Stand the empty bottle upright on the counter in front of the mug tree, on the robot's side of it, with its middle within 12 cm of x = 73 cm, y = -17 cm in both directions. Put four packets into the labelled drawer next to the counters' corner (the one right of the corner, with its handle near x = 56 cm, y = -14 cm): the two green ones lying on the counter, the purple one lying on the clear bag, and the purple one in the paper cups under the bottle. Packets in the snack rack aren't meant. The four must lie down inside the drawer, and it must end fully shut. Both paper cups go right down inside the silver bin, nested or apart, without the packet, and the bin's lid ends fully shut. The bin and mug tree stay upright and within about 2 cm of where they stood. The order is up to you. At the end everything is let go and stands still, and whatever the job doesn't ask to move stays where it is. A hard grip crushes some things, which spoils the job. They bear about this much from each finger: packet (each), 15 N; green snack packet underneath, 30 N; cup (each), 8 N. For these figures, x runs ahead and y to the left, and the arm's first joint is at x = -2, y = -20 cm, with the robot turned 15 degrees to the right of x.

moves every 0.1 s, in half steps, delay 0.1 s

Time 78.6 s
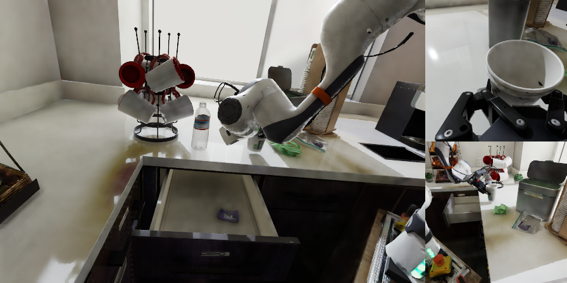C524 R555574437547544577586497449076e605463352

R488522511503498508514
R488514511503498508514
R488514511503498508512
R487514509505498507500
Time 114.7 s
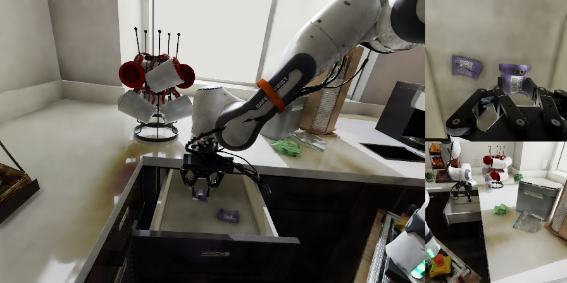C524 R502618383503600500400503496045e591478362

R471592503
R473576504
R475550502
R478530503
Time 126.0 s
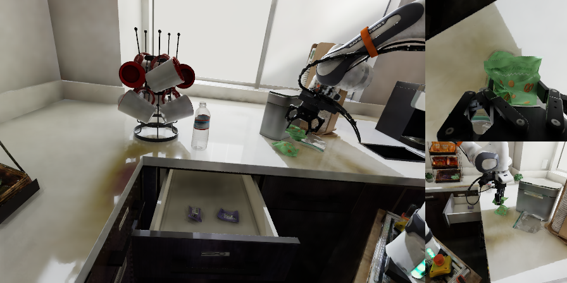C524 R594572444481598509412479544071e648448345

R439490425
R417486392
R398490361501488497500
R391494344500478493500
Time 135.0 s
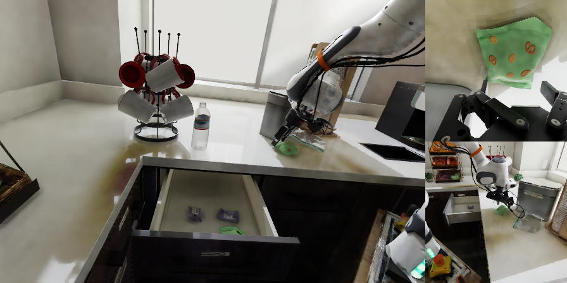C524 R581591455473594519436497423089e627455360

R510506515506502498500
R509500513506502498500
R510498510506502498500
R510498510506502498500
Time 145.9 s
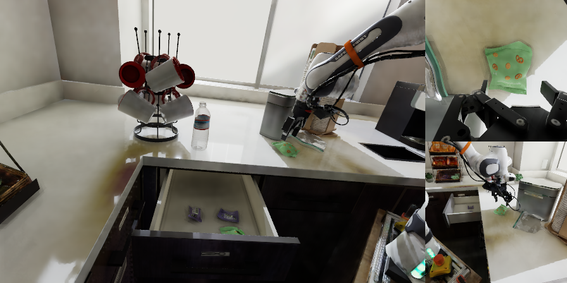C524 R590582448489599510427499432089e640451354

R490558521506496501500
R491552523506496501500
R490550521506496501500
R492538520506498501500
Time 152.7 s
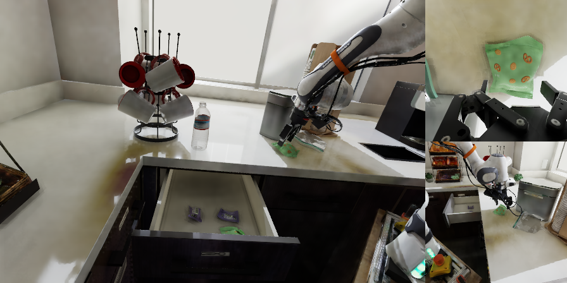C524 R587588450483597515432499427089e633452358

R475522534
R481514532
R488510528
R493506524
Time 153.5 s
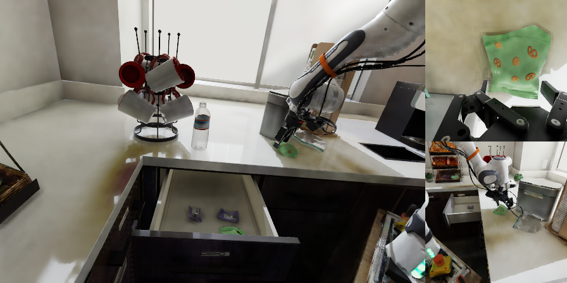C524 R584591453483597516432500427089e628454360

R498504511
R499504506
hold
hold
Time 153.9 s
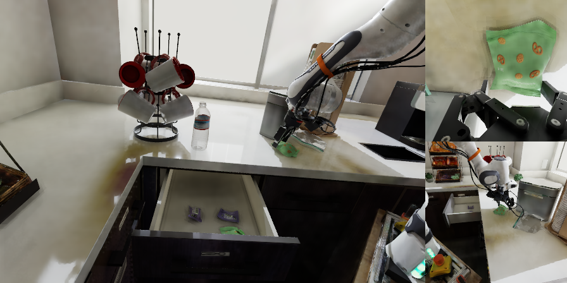C524 R584591455483597517432500427089e627455361

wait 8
R501500497
R499504496
R499504496500500500489
R499504496500500500489
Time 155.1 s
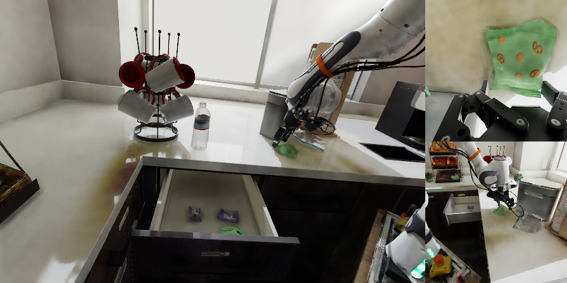C524 R584591455483597517431500427087e627455361

R499504496500500500492
R502504496
R502504496
R502504496
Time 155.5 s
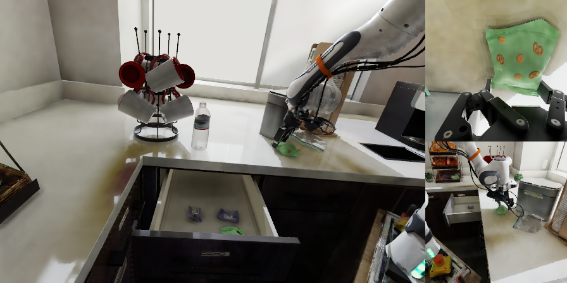C524 R584592455483597517431500427079e627455361

R502504496
R502504496
R501504497
hold
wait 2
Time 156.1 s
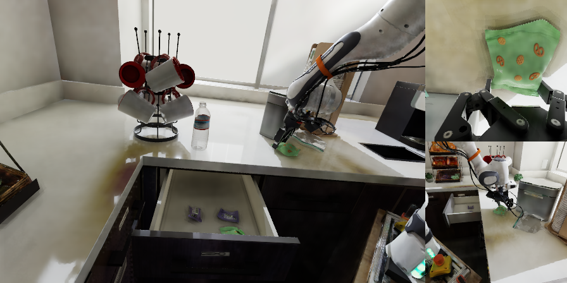C524 R584592454483597517431500427079e627455361

hold
R501500502499500498510
R501500502499500498510
R501500502499500498508
hold
R505498497
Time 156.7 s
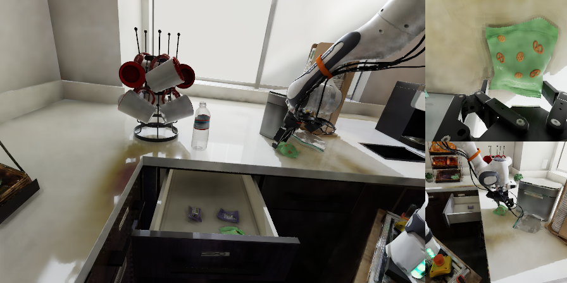C524 R584592454483597517431500427089e627455361

R509498492
R511500488
R513500487
R509504489
R505506494
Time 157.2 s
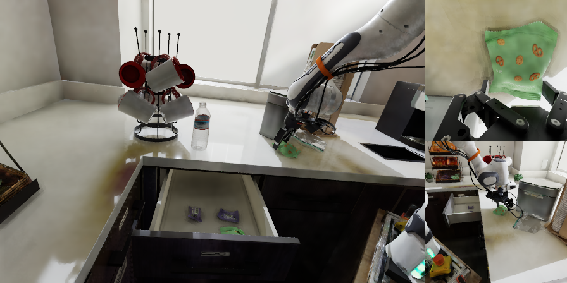C524 R585593453483597516431500427089e627455361

R504502495
hold
hold
hold
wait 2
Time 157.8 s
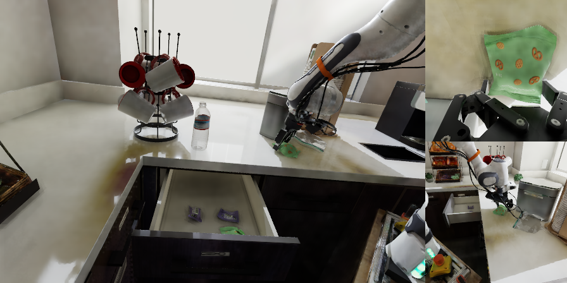C524 R585593453483597516431500427089e627455361

hold
hold
hold
hold
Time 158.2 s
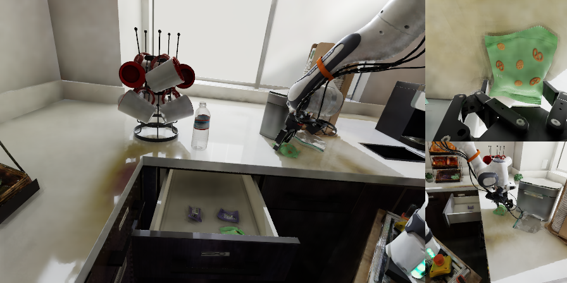C524 R585594453483597516431500427089e627455361

R499498498501500502490
R499498498501500502490
R499498498500500500492
hold
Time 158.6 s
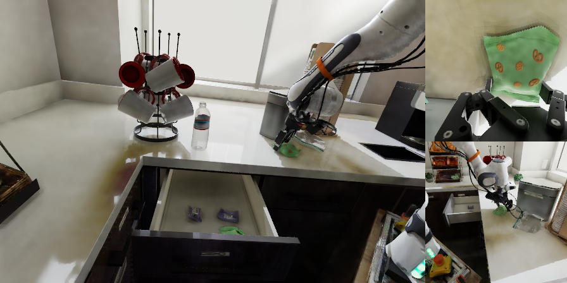C524 R585594453483597517431501427079e627455361

hold
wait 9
R502498499
R502496499
R500496500500502500490
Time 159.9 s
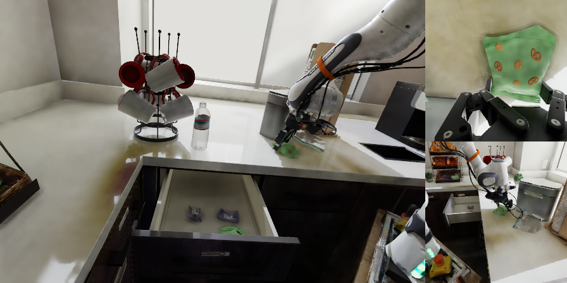C524 R585593453483597517432501427079e627455361

R499496498500502500490
R499498498498502501492
R499500498498502501494
R499500498498502501494
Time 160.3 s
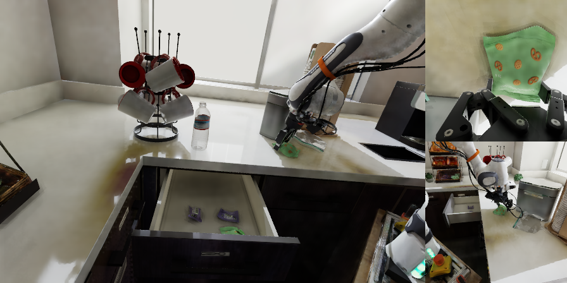C524 R585593452483597516432501427075e628455360

R500500500498502501494
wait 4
R498482501
R498466501
R498438501
R498416501
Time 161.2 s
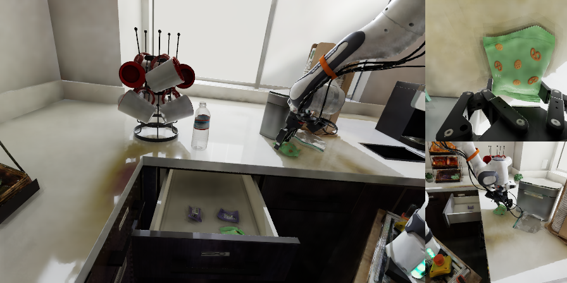C524 R586590453484597516431500428075e631454359

R497402499
R496394498
R496422498
R496454498
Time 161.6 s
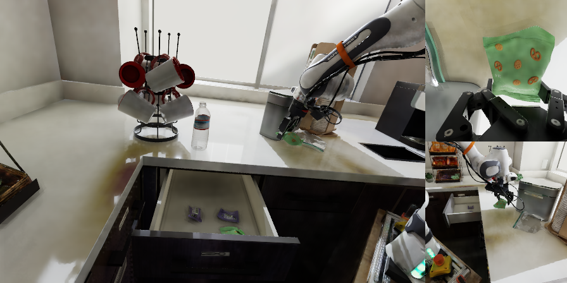C524 R586576453483597516431500428075e639451355

R497482499
hold
R498508501
R499508503
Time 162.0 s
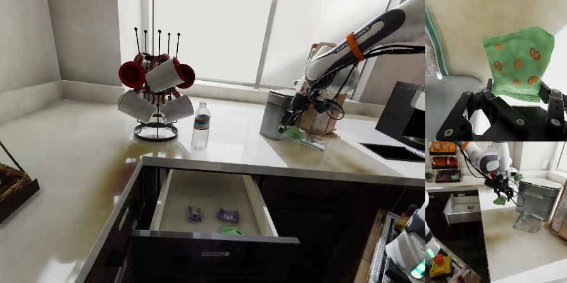C524 R585573452482597516431499428075e644450352

R499508503
R498506504
R498506504
R498504504
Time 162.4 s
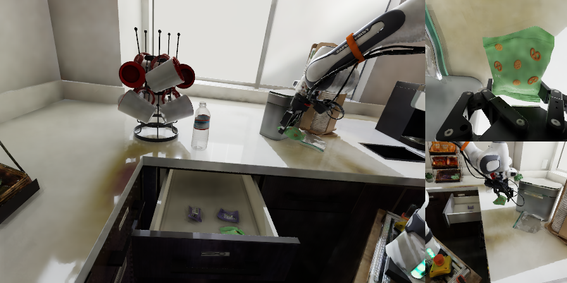C524 R585574452483597516431500427075e643450353

R499500506
R499498506
R500496507
R500496507
R499498506
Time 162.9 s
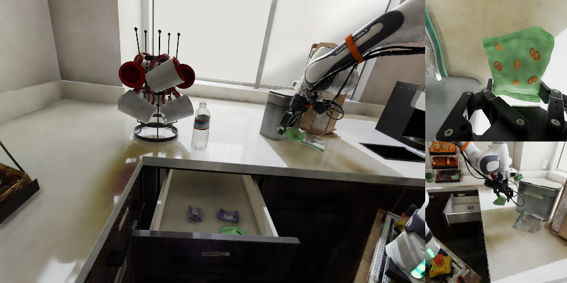C524 R585574452483597516431500427075e643450353

R501500504
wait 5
R480496482
R461492464
R423488427500498500490
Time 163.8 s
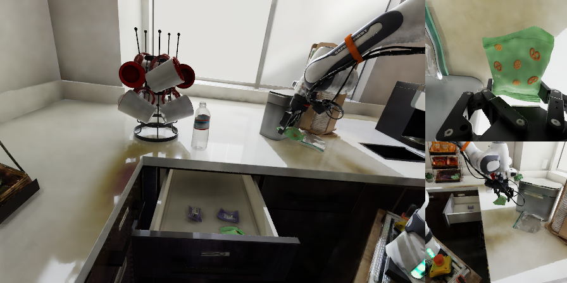C524 R584574452484597516431501428074e642450353

R392482395501496502490
R370484366499482503490
R363486349498470504490
R365492345498462504490
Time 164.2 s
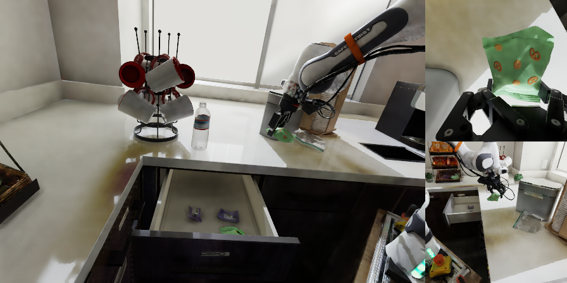C524 R565573437484597516437502423074e641450350

R369496347499458503490
R371498351498458501490
R370500352498458501490
R368502356498458501490
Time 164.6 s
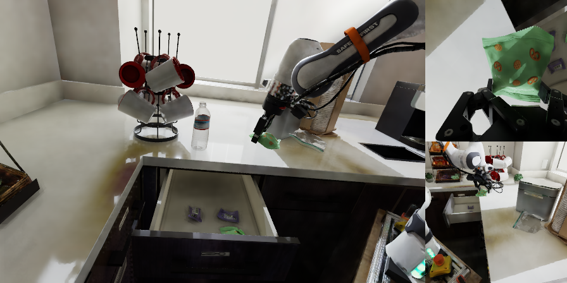C524 R544573415480597512456502410074e637450347

R361506360497458502490
R356508363496458501490
R354510367497456499490
R353520370496452498490
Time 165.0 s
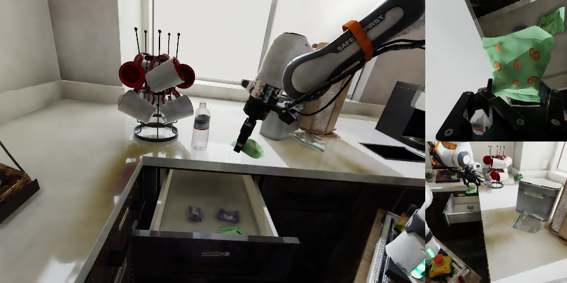C524 R523573393477597508475502403074e630451345

R355526369496450498490
R369556376495454496490
R384582383497460495490
R415620408497472495490
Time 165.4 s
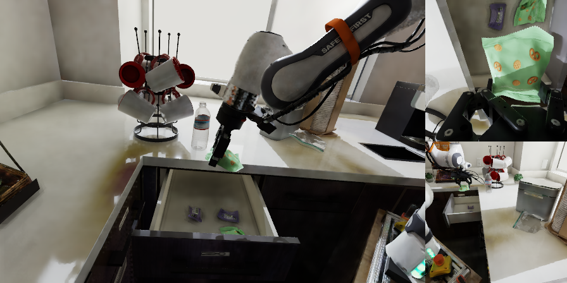C524 R504578373477597503496502400074e616456344

R440646430496482498490
R465666452497490499490
R479672466497494499490
R486666476
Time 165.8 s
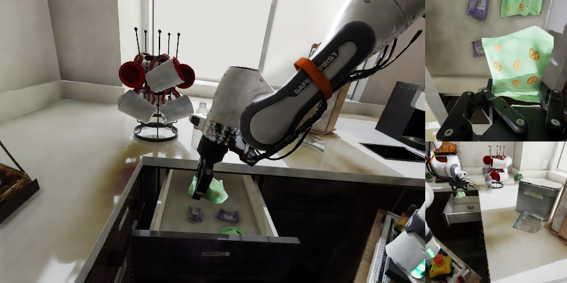C524 R498601363478598501502501400074e600465344

R486658480
R487636487
R486616493
R484590499
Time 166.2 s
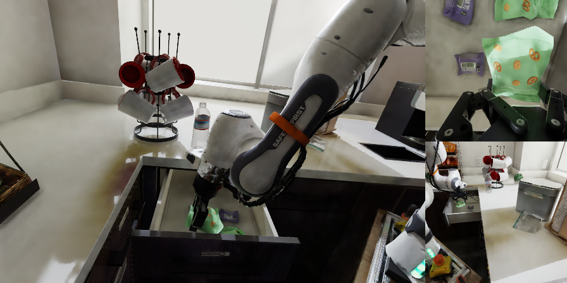C524 R498624360479598501502502400074e587477345

R487570502
R487540502498496504490
R488518501
R490500500497496502515
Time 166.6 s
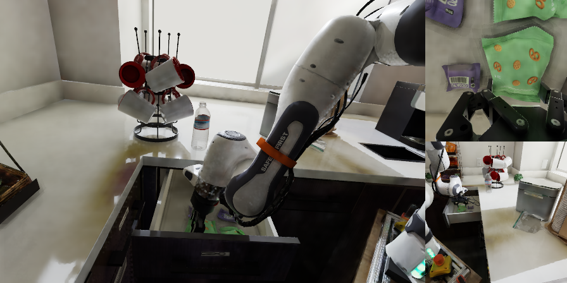C524 R497634361479598501503502400074e582484346

R493492497497496502515
R495490496497498502515
R498492497496498501507
R501494497
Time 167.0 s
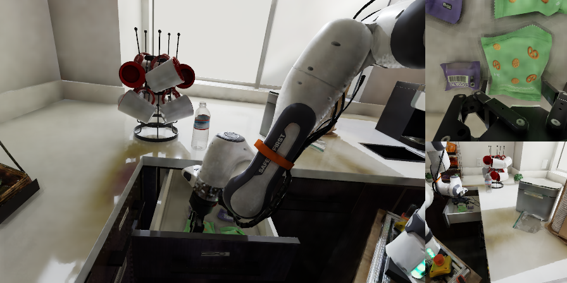C524 R496633361478598501503501400089e581485347

R502494499
R504494499
R503496498
R505496497
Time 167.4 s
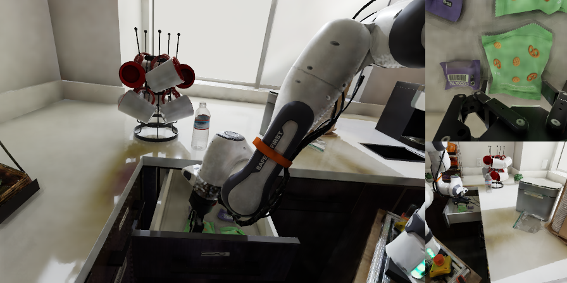C524 R496633361477597500504500400089e581485347

R505496497
R503496498
R504496499
R504496499
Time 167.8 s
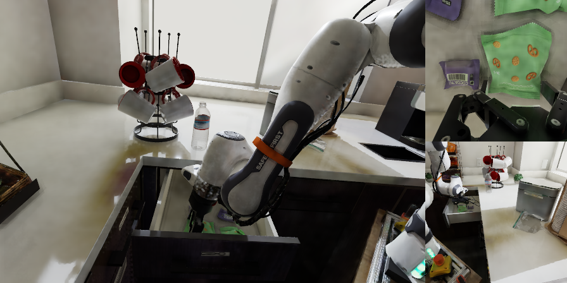C524 R496633361477597499504500400089e581484347

R504498499
R504500499
R506500501
R506502501
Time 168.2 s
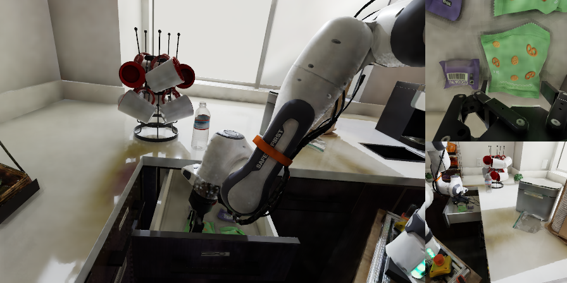C524 R496633361478598499504500400089e582484347

R503500501
hold
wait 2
R501474502
R501448502
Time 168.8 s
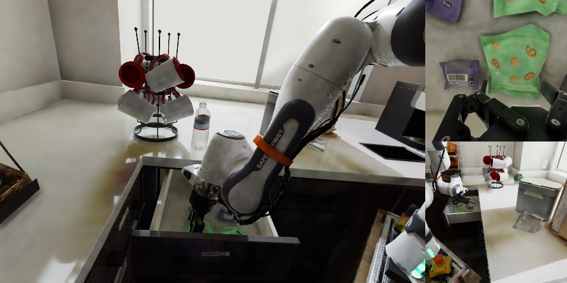C524 R496632360478598499504500400089e583482347

R501398502
R503356498
R516340484503512501460
R529340468504524502460
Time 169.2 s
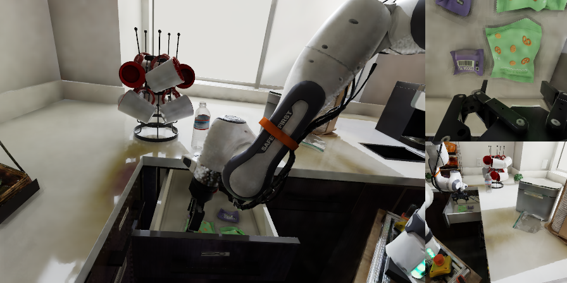C524 R495617361477597499503500400087e589475344

R539382459506552505460
R539430461505548504464
R538464464508562504473
R525486480508552504483
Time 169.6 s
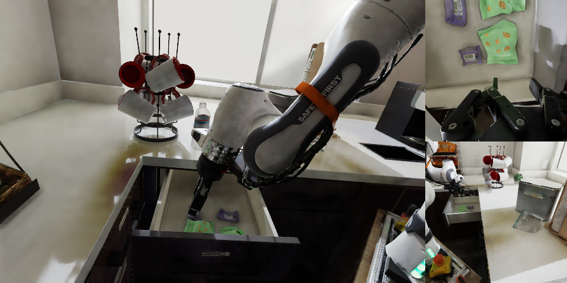C524 R500601355476597506481501402049e600464335

R523490480510564508492
R513490484508554509500
R515484473510566510500
R509484477510552510500
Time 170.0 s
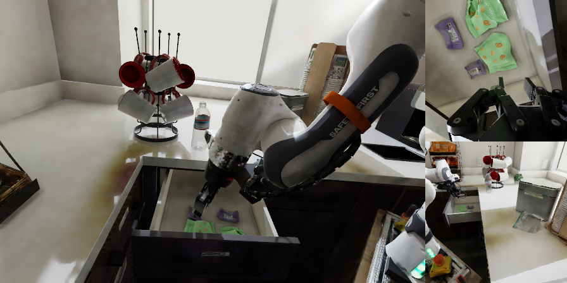C524 R504600352478596516452504412041e604462326

R517480469512570511500
R525478461513586513500
R529476454516602513500
R526476446520610515500
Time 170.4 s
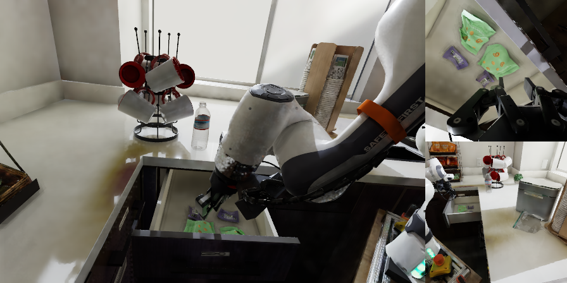C524 R510597346484595526422504438041e609461316

R516478445523610516500
R503480452526610516500
R491492426523578516500
R483506398519546514500
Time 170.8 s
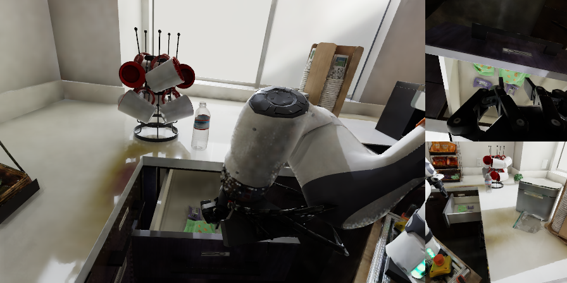C524 R518595335499593536401504486041e613463305

R477546409515522511500
R474580433513510508500
R470596474512506507500
R463600503512504507500
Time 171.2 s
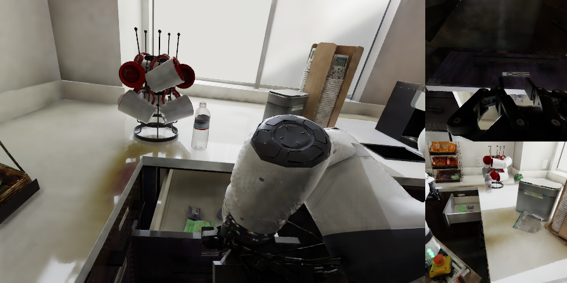C524 R521603322502592539400504495041e613468296

R456572513508502509500
R454544510507502510500
R455520502504500509500
R457508493502500511500
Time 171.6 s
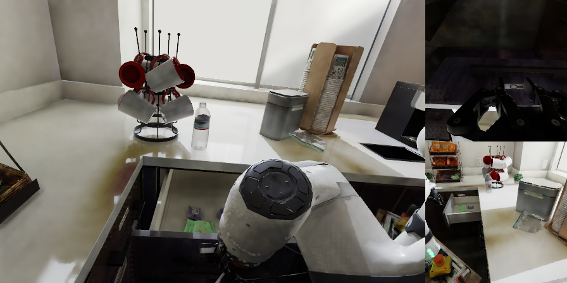C524 R520611325502591542400504496041e608474291

R460504488501498509500
R462506490501498509500
R469506494503500508500
R480508499503500505500
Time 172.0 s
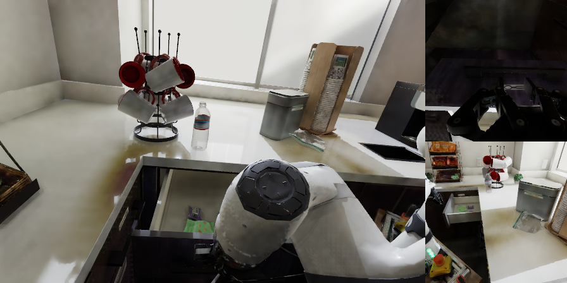C524 R517611323499591541400501496041e607475291

R489506502
R495504503
hold
hold
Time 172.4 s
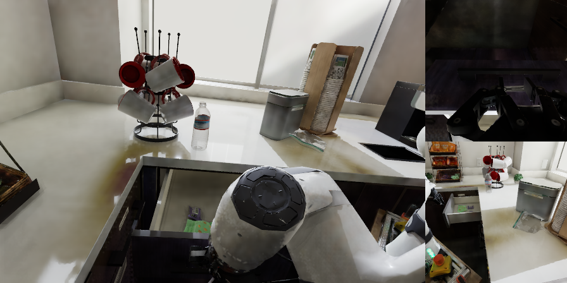C524 R515612323498590543400500496041e606477290

R502496499
R502496499
R503496501
R503496501
R503496501
R504496499
R504496499
R504496519
R503494539
R501494562
R501494577
